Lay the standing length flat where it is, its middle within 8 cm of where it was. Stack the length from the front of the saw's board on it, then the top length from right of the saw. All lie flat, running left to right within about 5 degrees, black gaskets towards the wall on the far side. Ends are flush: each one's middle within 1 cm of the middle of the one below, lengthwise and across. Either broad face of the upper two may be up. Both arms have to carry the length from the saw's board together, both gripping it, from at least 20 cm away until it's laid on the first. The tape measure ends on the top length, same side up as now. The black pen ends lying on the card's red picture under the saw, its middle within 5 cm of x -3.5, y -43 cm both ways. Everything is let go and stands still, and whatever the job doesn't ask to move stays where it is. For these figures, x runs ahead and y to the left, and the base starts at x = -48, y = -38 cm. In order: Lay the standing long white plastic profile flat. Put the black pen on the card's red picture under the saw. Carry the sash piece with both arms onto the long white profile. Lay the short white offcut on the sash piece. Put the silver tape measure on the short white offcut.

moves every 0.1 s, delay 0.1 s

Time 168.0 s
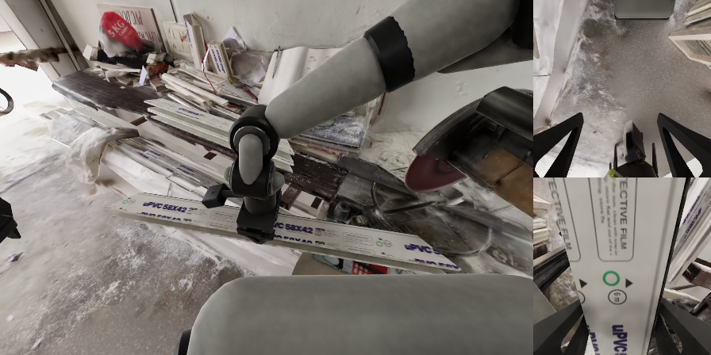C546 R498598309500600501521499598059e555496296 L395574283500600500498500400087e429516200

B514514506
B514514506
B514514506
B514514506
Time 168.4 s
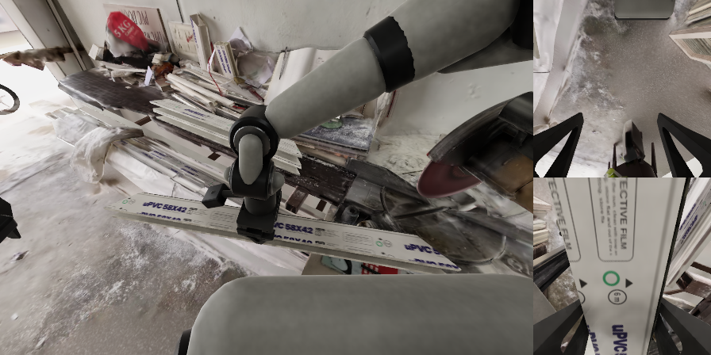C546 R498598309500600501521499598059e555496296 L395574283500600500498500400087e429516200

B514513507
B513513507
B513513507
B513514507
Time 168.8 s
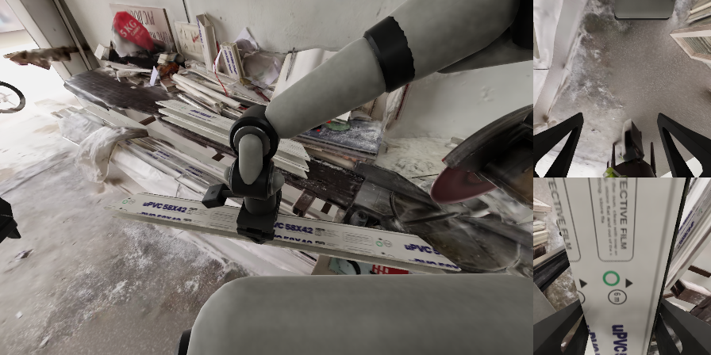C546 R498598309500600501521499598059e555496296 L395574283500600500498500400087e429516200

B514514507
B514514507
B514514506
B514514506
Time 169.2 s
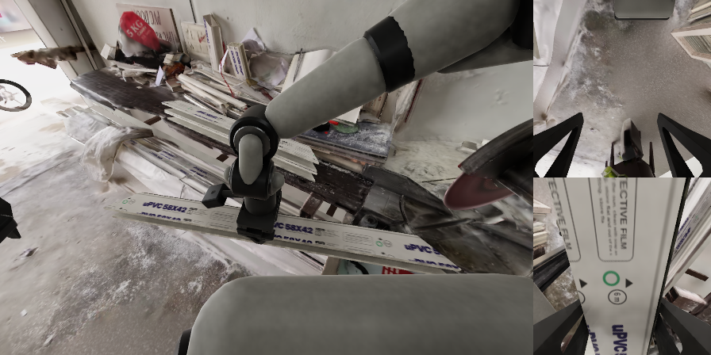C546 R498598309500600501521499598059e555496296 L395574283500600500498500400087e429516200

B514514507
B514514507
B514513506
B514513506
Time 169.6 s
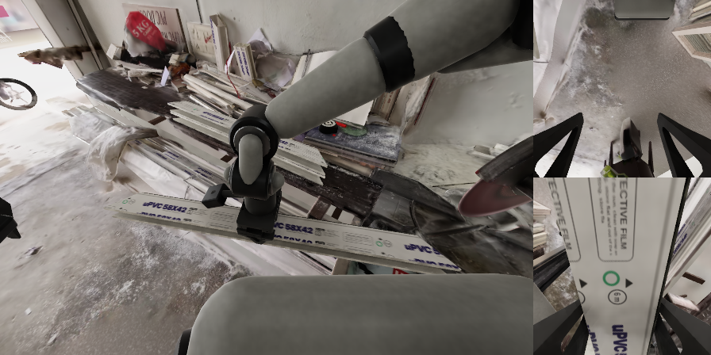C546 R498598309500600501521499598059e555496296 L395574283500600500498500400087e429516200

B514513506
B514514507
B514514507
B514514507
